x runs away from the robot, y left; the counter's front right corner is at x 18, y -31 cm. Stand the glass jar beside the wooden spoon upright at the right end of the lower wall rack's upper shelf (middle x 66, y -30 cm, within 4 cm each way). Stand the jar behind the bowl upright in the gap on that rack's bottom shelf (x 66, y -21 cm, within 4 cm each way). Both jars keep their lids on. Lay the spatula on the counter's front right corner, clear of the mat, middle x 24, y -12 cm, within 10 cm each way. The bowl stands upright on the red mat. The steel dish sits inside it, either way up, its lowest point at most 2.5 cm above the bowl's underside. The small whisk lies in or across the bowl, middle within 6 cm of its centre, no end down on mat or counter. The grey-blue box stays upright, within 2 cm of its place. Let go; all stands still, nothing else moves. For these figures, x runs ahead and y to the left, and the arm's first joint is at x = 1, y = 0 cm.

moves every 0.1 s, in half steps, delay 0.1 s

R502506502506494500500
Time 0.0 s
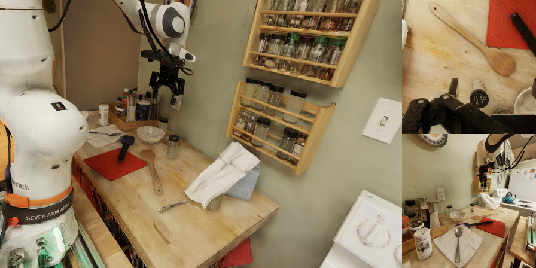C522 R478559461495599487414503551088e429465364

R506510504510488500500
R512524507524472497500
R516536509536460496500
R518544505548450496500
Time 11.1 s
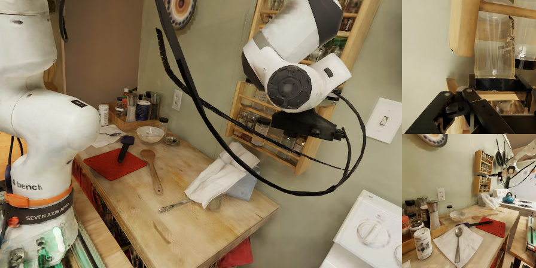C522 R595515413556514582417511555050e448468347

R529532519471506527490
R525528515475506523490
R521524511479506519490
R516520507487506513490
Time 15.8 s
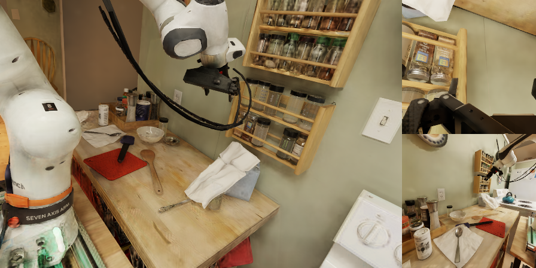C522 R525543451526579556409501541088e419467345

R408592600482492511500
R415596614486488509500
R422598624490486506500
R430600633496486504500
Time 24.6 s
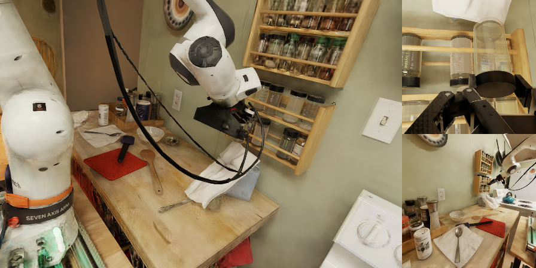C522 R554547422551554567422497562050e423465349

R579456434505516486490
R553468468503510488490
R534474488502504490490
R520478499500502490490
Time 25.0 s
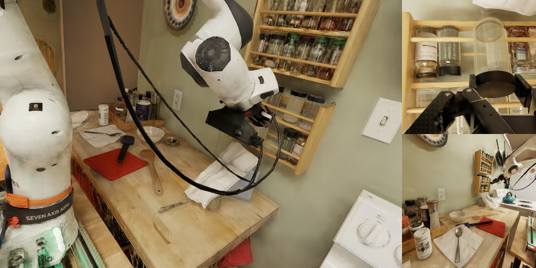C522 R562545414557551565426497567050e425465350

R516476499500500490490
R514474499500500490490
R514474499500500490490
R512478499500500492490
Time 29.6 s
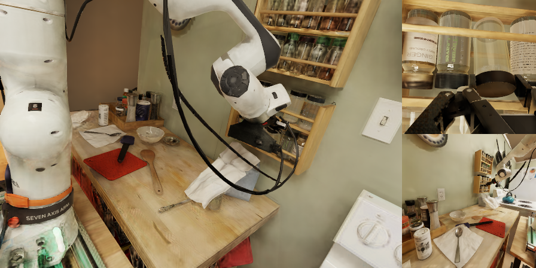C522 R581552430559551563425505566050e447467366

R508500508479504523490
R506502506483504521490
R504504504489504515490
R502504502494504508490
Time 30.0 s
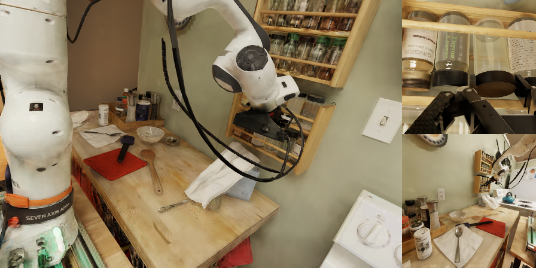C522 R582552431553562558424503565050e448467367

R500504500496504504490
R498504498
hold
hold
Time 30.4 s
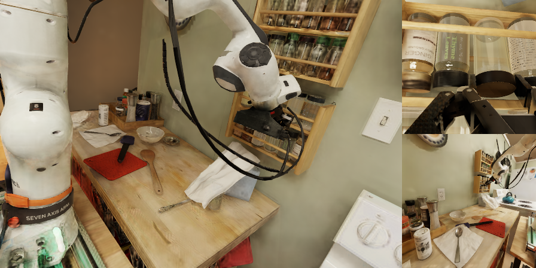C522 R583552431552563557425503566050e448467367

R498504500
R498504498
R498502498
R498502498
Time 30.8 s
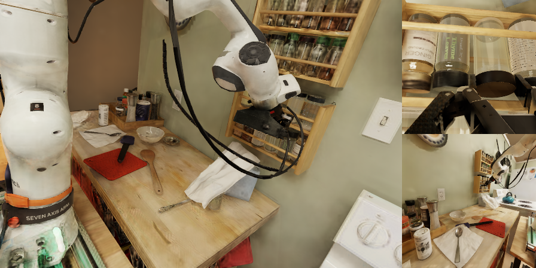C522 R583552431553564556426503567050e448468367

R498502498
R496502498
R496502498
R496502498
R498502498
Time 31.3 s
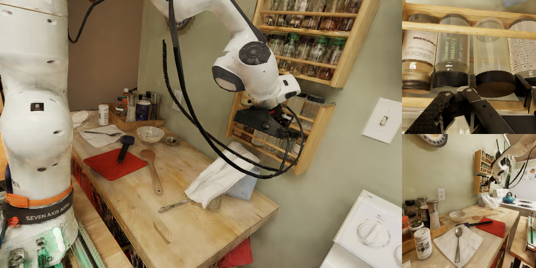C522 R583552431553564556426503567050e448468367

R498500498500500500514
R498500498500500500508
R498500498500500500508
hold
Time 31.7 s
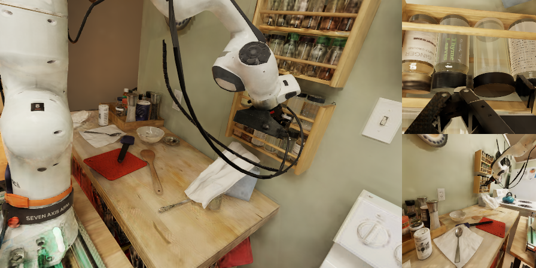C522 R583553431553564555426503567058e448468367

hold
R498496500
R498496500
R498496500
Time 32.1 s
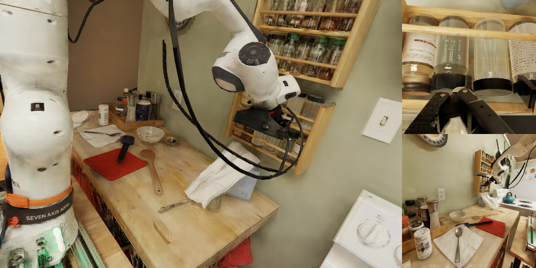C522 R583553431553565555426503567057e448468367

R498496500
R498496500
R498496500
hold
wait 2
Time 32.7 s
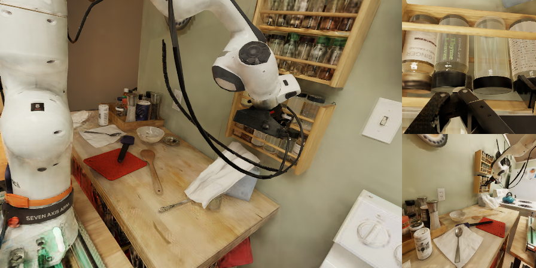C522 R583552431553564555426503567057e448467367

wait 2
R487500489
R477496477
R448494454500498500500
R425488433500496500500
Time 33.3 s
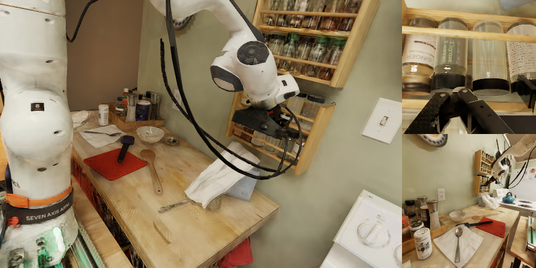C522 R580553429553565555426503567057e445467365

R406498452494486500494
R393508479492478500494
R377528532486464501500
R367546570480456503500
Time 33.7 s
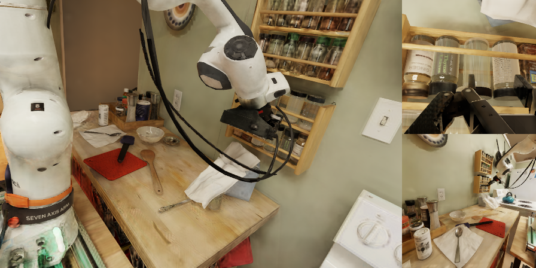C522 R567554424548567557421505561051e437465359

R360558598476448503500
R359564609474446503500
R361564608474446505500
R363564604474448505500
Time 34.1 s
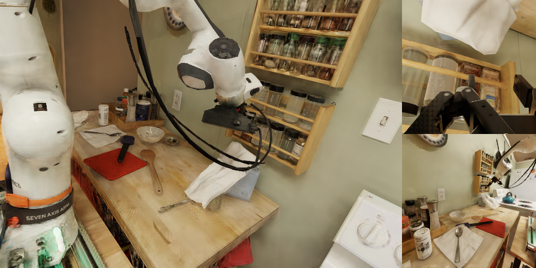C522 R545564440531576558407511535051e432465358

R362564598474452507500
R360566592474456507500
R358570585474462507500
R355574579472466509500
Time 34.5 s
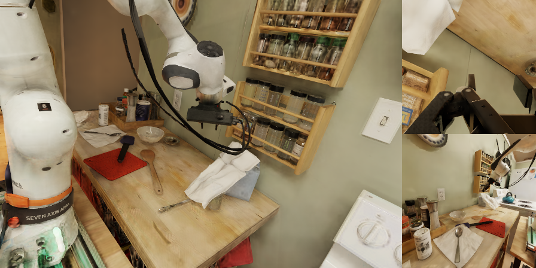C522 R522573455515584553401512509051e430465360

R353578571472472509500
R351580565472476509500
R348582555474482509500
R348582549474486507500
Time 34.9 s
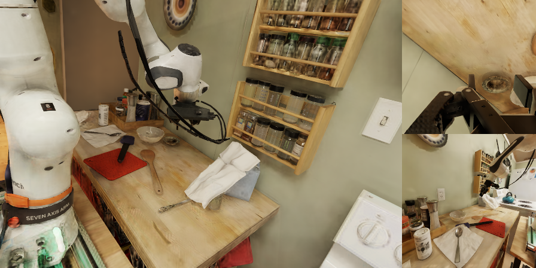C522 R497585464504591541401508491051e429465363

R348582541476492507500
R348582537476496505500
R345582531478500505500
R343582527478502505500
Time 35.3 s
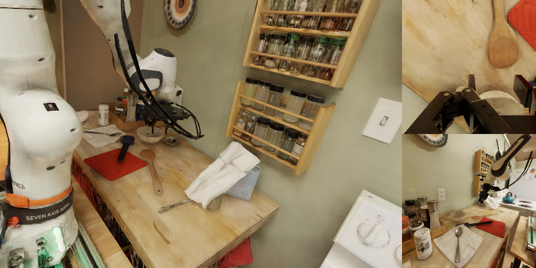C522 R472596468500596528401504484051e428466368

R343582525478504505500
R343580525478506505500
R373566526484508507500
R399554527488508509500
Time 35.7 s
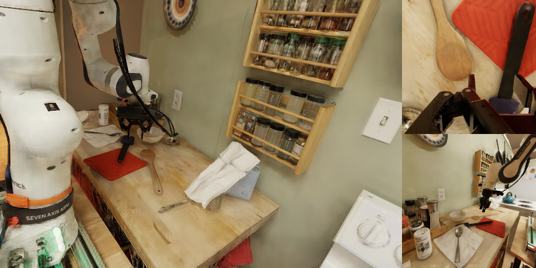C522 R448607469500599516401503483051e428466373

R443534529494508508500
R473518529498506508500
R489508531502506506500
R493504528502506506500
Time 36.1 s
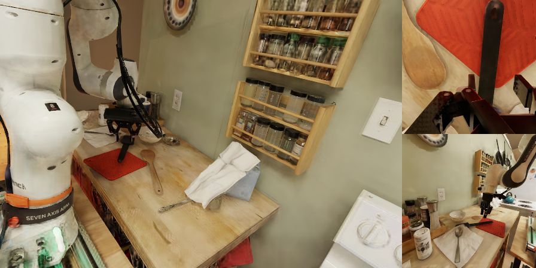C522 R441611469499599513401501484051e431467377

R495502526502504506500
R495502524502504506500
R497502522502504504500
R499504514
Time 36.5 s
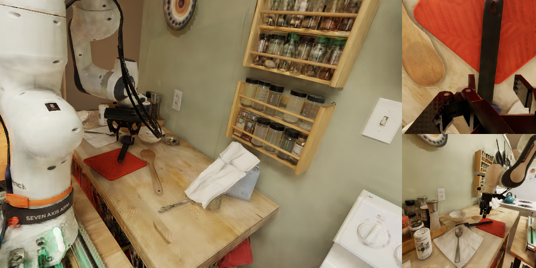C522 R440611471498599514401500485051e432468378

R500504508
hold
hold
hold
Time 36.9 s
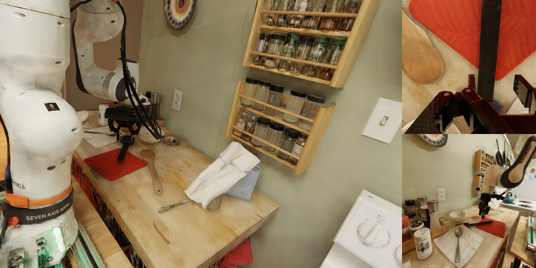C522 R440612472497599514401499486051e433468380

R502496496
R500496496
R502496496
R502496496
R502498496
R502498496
R502498496
R502514500
R502532502
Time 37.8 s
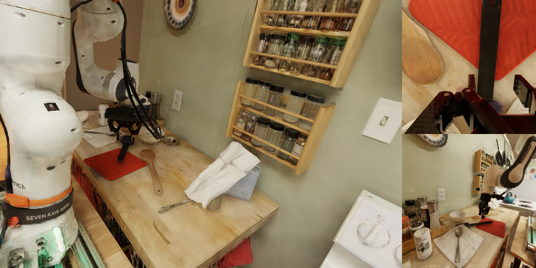C522 R440612473497599514401499486051e434468381

R500564506
R496590510498498504500
R493594512498498506500
R489584515498500508500
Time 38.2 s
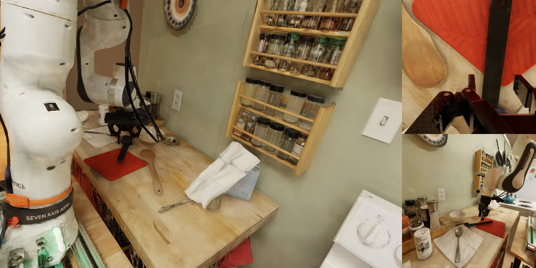C522 R442619472500599515401503485051e439470385

R487558517498500508500
R489536517
R493520514
R496514510
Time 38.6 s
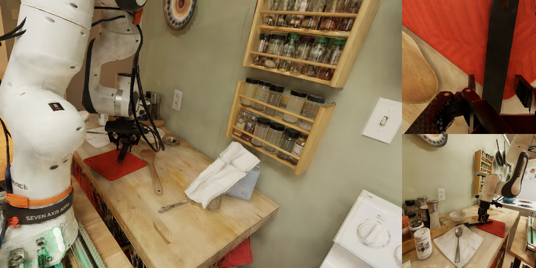C522 R440625473497599514401500485051e445474391

R498512508498500500460
R498512506498500500460
R498512504498500500460
R498510502498500502461
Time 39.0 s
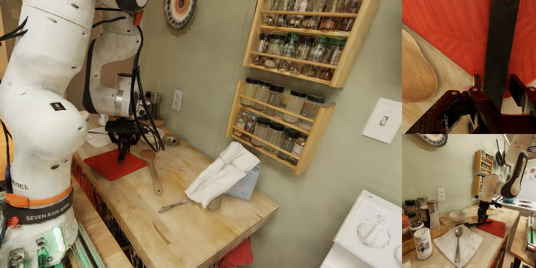C522 R440626474498599514401500485030e445474392

R500506502498500502470
R500504500498500500474
R500504500498500500474
R500504500498500500474
R500504500
R500504500
R500504500
R500504500
R500504500
R500504500
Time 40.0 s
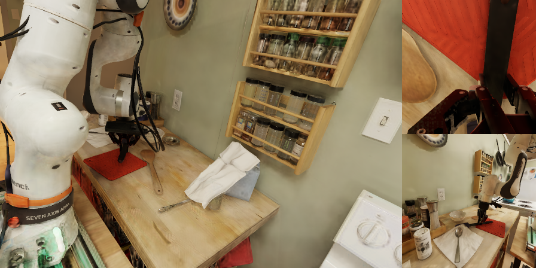C522 R440626475498599514401500485027e445474393

R500504498
R500504498
R500504498
R500496498
R500486498
R501482482
R502480466500498502490
R513472431500494500490
R523466399502490498490
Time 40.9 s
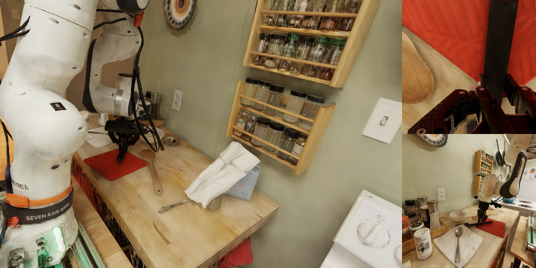C522 R439626474495599513401497485027e444474391

R541460382502486496490
R558456377504484490490
R597454377505476486490
R626454376503470484490
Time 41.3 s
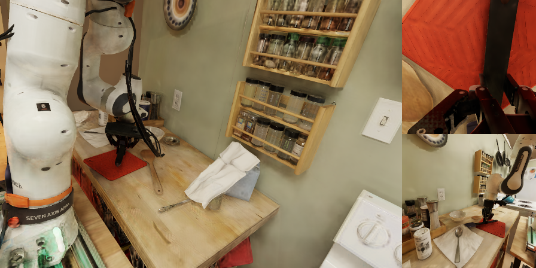C522 R442623461489599513402492479027e439470383

R652452373503464484490
R666450374503462486490
R662452368503462488490
R652456363502462492490
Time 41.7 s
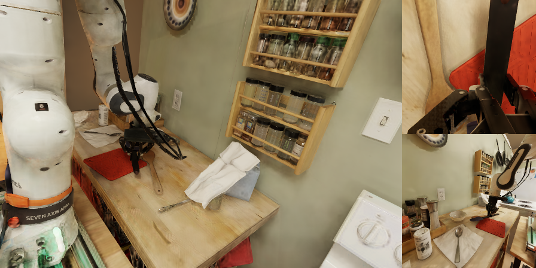C522 R464618445491599512407496462026e432467374

R631464350502464494490
R617470339502464494490
R598478325502464492490
R582482318502466492490
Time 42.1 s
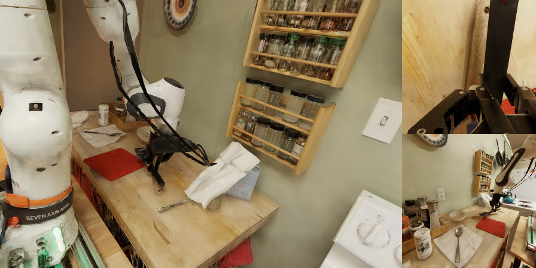C522 R484616425489599511415496448026e431465367

R566486315502468494490
R556490313502468494490
R543494312502470494490
R535498312502472494490
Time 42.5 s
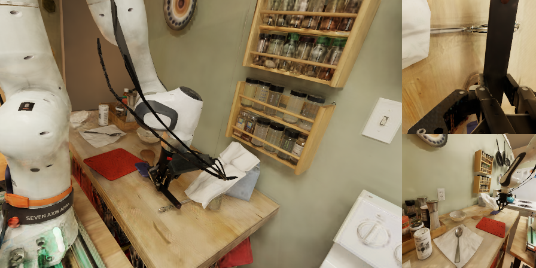C522 R496616398488599509423497436026e431465361

R528500315502472496490
R522502319502474496490
R513500355504478496490
R507500390504482496490
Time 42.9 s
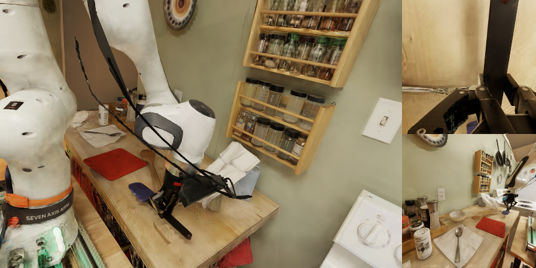C522 R502618371488599508431498428026e433465358

R499500438502488498490
R497498470502490498490
R495496488502492498490
R496494492502494498490
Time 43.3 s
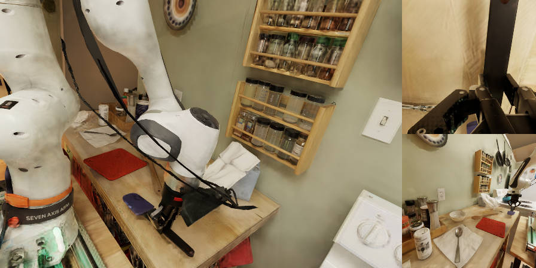C522 R502619364488599508434498425026e433465356

R498494492
R498492492
R498492492
R496494494
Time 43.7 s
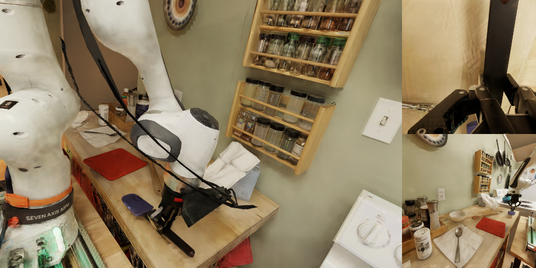C522 R502619364488599508435498424026e434465356

R496494498
R496494502
R496494504
R496494504
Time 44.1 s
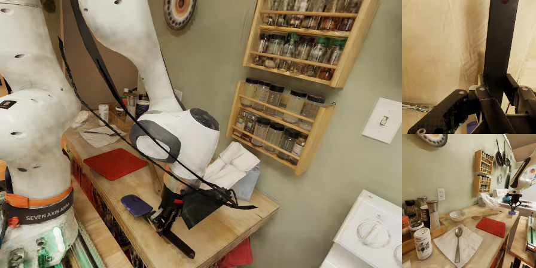C522 R502618363488599509435499424026e433465356

R494498504
R496500502
hold
hold
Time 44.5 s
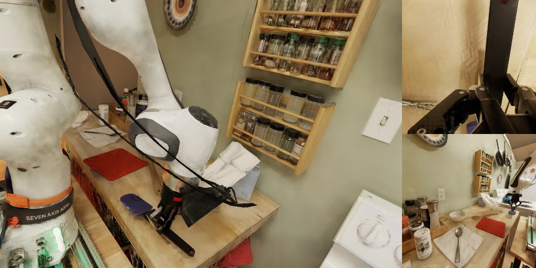C522 R501618363488599509436499424026e432465356

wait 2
R502510502
R502520502
R502534502
R504548500
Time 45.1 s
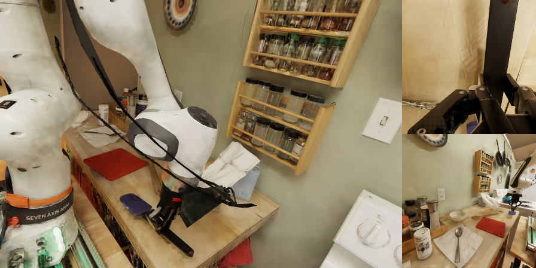C522 R501618363489599509435500424026e433465356

R504550502
R504548502
R506538504
R508526504
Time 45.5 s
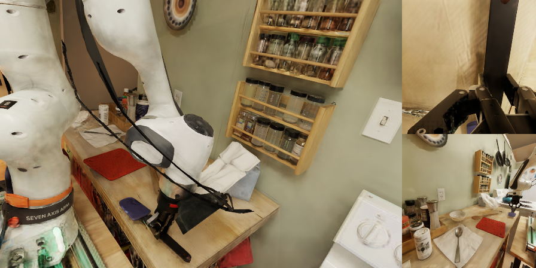C522 R500623363489599509434499425026e437465357

R510518504
R512514503
R514512503500498498522
R514512503500498498522
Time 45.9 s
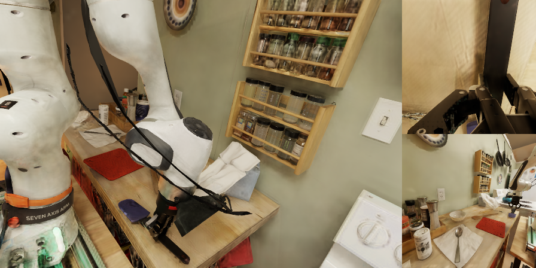C522 R500624363489599509434499425026e439465357

R510512502498498500522
R508510500498498500514
R504506498500500500505
R502502498
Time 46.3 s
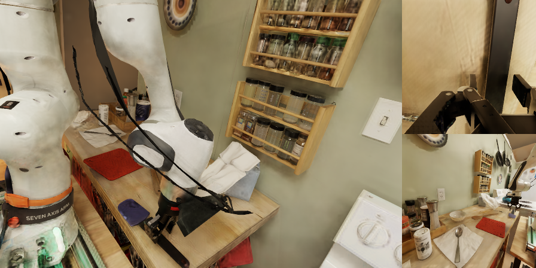C522 R501625364489599508435499424048e442466358

hold
hold
hold
hold
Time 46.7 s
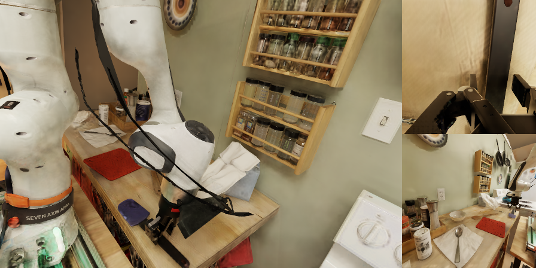C522 R502625363489599509435500424048e441466358

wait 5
R500482500
R502466500
R498438508500504502488
R493412516498508504488
R480414549496522508491
R467426576492534510500
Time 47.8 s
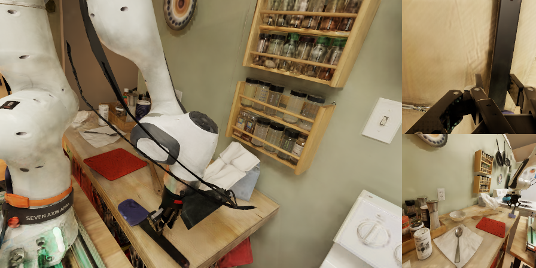C522 R502617368488599511433500426035e433465356

R451446610491546516500
R438462637489554519500
R431472655491560522500
R429476661491562522500
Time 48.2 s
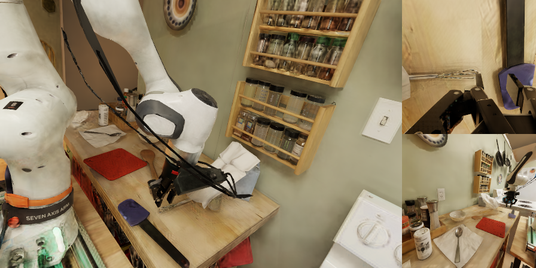C522 R495610387483598512417492444035e423465356

R435478663491564524500
R441478665489566525500
R448482667489566525500
R452488670489566527500
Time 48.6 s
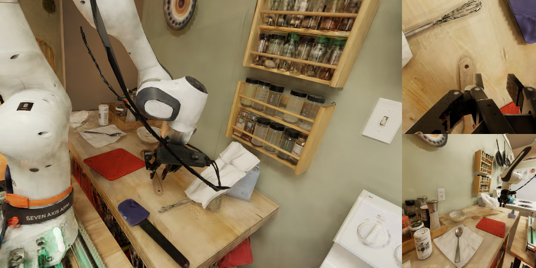C522 R486606413478596516405483473035e422465358

R458498674489566529500
R462504678489566531500
R470512684489566531500
R477516687489566529500
